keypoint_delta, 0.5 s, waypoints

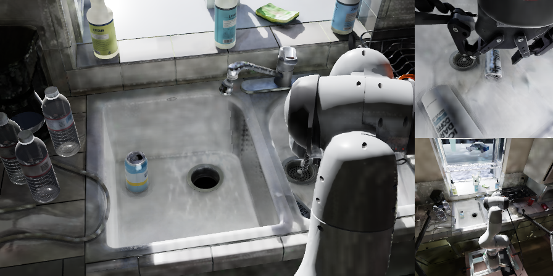R 371 1015 881, 15 98 10, 97 -13 -23, 87. Camera 890, 0 71 71, 100 0 0

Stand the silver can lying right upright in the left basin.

R508552507503500503501500496
